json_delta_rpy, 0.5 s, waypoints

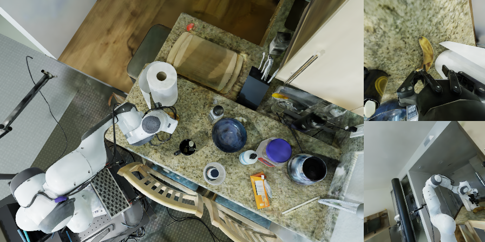R 567 150 82, 24 26 -94, 23 92 32, 57. Camera 477 -153 1274, 12 18 -98, 84 -54 1

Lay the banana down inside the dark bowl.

{"arm": {"position": {"x": -3.2, "y": 3.0, "z": -58.1}, "rotation": {"roll": -0.4, "pitch": -0.3, "yaw": 1.0}}}
